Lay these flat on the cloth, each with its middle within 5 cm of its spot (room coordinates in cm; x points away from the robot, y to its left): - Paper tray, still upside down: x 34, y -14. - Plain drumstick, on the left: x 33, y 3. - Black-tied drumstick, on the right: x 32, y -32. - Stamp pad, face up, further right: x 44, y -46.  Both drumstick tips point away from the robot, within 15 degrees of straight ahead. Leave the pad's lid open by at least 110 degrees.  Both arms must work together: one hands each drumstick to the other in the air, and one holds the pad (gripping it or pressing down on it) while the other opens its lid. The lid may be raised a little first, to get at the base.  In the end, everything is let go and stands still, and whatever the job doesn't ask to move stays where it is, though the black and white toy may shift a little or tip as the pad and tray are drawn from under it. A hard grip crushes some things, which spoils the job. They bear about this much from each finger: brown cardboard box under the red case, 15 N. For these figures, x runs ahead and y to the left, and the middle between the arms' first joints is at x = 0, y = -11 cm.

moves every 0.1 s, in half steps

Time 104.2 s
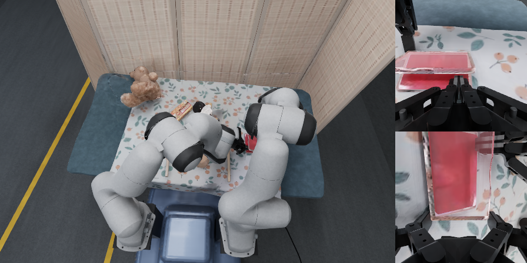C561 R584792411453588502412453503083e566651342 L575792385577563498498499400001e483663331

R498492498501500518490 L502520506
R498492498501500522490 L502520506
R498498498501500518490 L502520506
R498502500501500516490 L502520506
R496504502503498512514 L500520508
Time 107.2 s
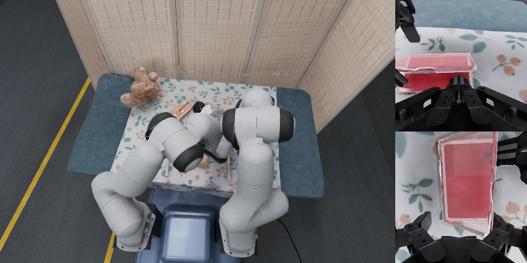C561 R588791408507600499400507501085e547646338 L576792386578563499498500400001e483664332

R520446495504502494500 L490520498
R520442493 L490520498
R526444489 L490520498
R527446487 L490520498
R533454486 L490520498
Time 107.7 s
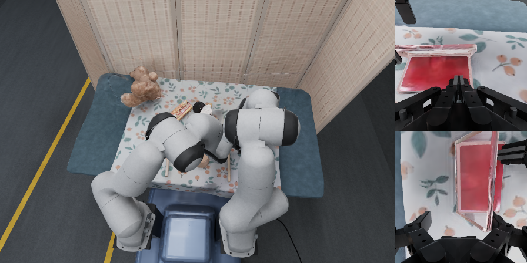C561 R594785409508600500400508501085e548644334 L576792386578563499498500400001e483664332

R539460486 L490520498
R547468488 L490520498
R556474489 L490520498
R566482489 L490520498
R570486491 L490520498
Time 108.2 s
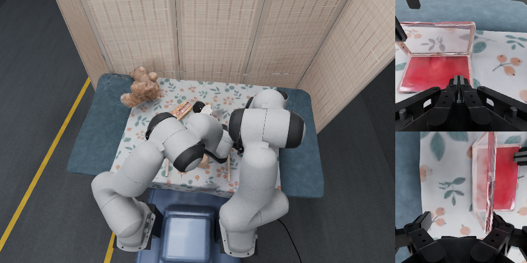C561 R602782407508600500400508503085e552643333 L576792386578563499498500400001e483664332

R568494493 L490520498
R560502497 L490520498
R546508500 L490520498
R534514504 L490520498
R526514507 L490520498
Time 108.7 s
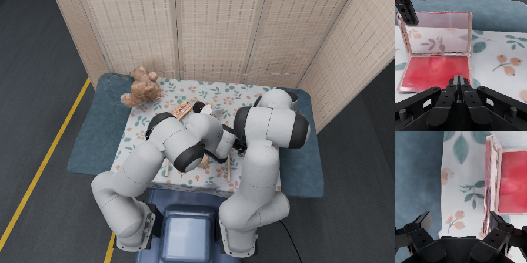C561 R613782406509600499400509503085e555644335 L576792386578563499498500400001e483664332

R520514507 L490520498
R520512507 L490520498
R518510507 L490520498
R518510507 L490520498
R516510505 L490520498
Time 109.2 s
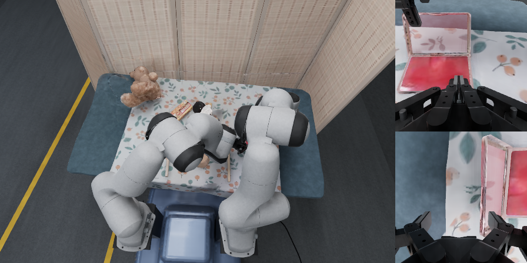C561 R615784406508600499400508503085e557646337 L576792386578563499498500400001e483664332

R514510505 L490520498
R510506506 L490520498
R508502508 L490520498
R506500508 L490520498
R504498508 L490520498
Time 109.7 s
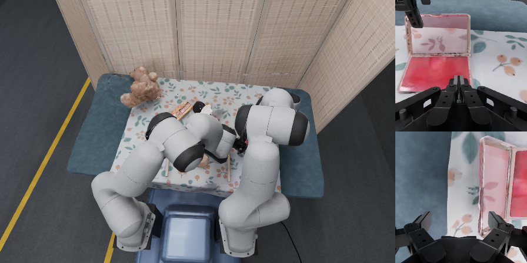C561 R616786406508600498400508503085e557647338 L576792386578563499498500400001e483664332

R504498508 L490520498
R504498508 L490520498
R506498506 L490520498
R504498506 L490520498
R504500502 L490520498
L490520498
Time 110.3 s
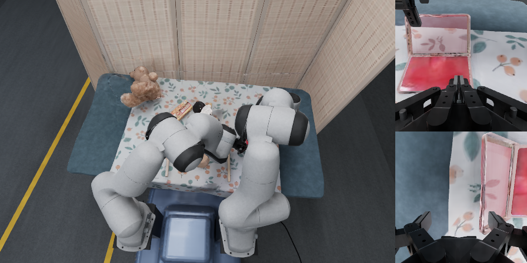C561 R617785407509600500400509502085e557647338 L576792386578563499498500400001e483664332

L490520498
L490520498
L490520498
L490520498
L490520498
R496478498 L486498499
R492454498 L484476499
R488426499 L474466499498500504516
R484400497 L464456498498500504516
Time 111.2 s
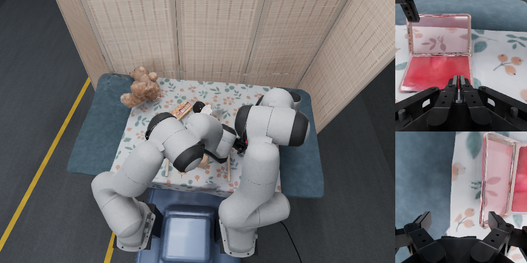C561 R618782408510599501401510501085e557645337 L576791386577564500499501400009e483664332

R482406491 L466454496498502502513
R477412487496504504500 L458444492496502502521
R479420481496506502500 L452436490496502500517
R483444477494506502500 L445428488496500500534
R485462477494506500500 L439424487496500498526
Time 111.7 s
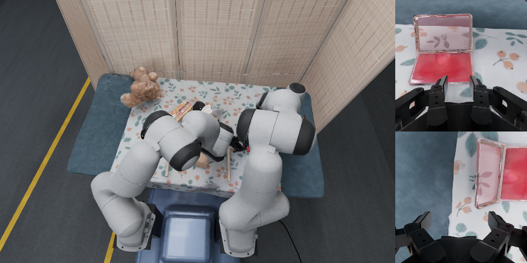C561 R616769410509600502400509500085e557640329 L570788388576565501499502400039e480660331

R487480475494504500500 L451434486494502498517
R489488474494504500500 L453438484494502498524
R489490474494504500500 L457440482494502498517
R491490476494506500500 L459442482494502498515
R491488482496504500500 L467448481494502496505
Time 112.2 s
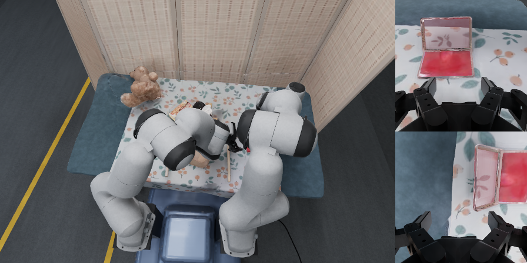C561 R615768408509600500400509501085e556639327 L565783388576565501499503400068e476655330

R493490488 L469450481494502496516
R496492494 L471452481494504496516
R498496496 L469452481494504496517
L469450483492504496509
L469450483492502496500
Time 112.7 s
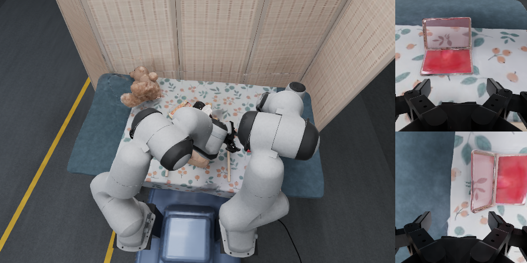C561 R614766406509600500400509502085e557637325 L562781388575566502499503400085e474652329

R502504502 L473450483492502494500
R502502504 L477454481492502494500
R502502504 L483458479492504494500
R502502504 L485462479492504494500
R502502504 L487464481492504494500
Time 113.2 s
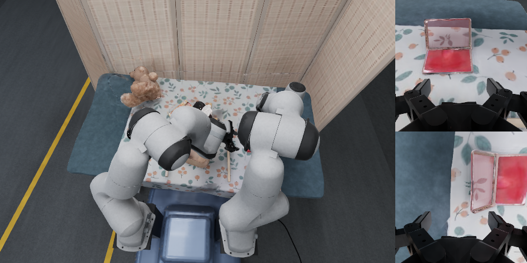C561 R614766406509600500400509502085e557637325 L560779388575566502499503400085e472651328

R502502504 L487464481492504494500
R502502504 L487464483492504494500
R502502504 L487466487494502496500
R502502504 L492474490
R502502504 L496484492
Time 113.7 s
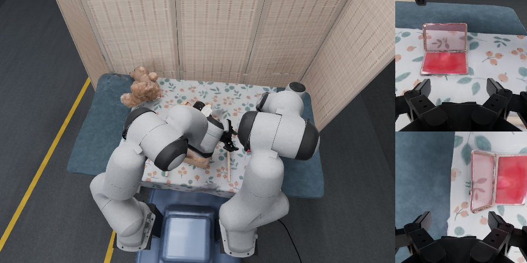C561 R614766406509600500400509502085e557637325 L559775386576565499498500400085e470648327

R502502504 L500494496
R502502504
R502502504 L504506502
R502502504 L504506502
L504506504
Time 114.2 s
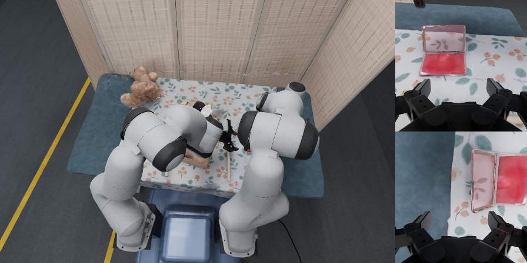C561 R614767406509600499400509502085e557638325 L558774385577564498498499400085e469647326

L504506504
L504506504
L504506504
L504506504
L504506504
L504506504
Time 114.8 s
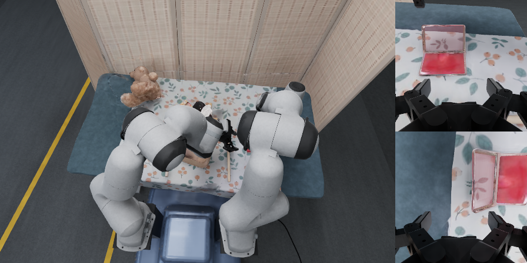C561 R615767407509600499400509502085e556638326 L558774385576564498498499400085e469647326

L504504504
L504502502
hold
hold
hold
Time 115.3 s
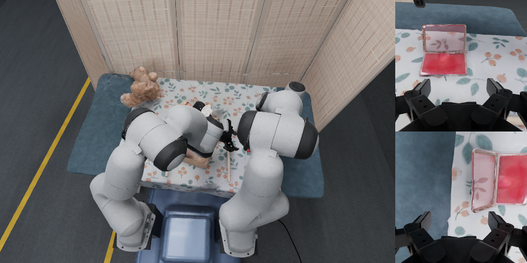C561 R615767407509600499400509502085e556638326 L559775386576564498498499400085e469648326

hold
hold
hold
hold
hold
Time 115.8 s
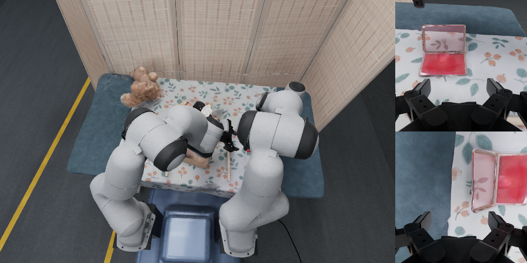C561 R615767407509600499400509502085e556638326 L559775386576564498498499400085e469648326

hold
hold
hold
hold
hold
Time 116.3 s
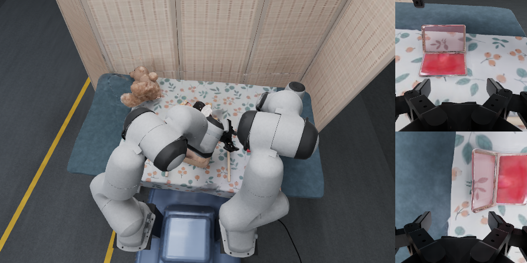C561 R615767407509600499400509502085e556638326 L559775386576564498498499400085e469648326

done
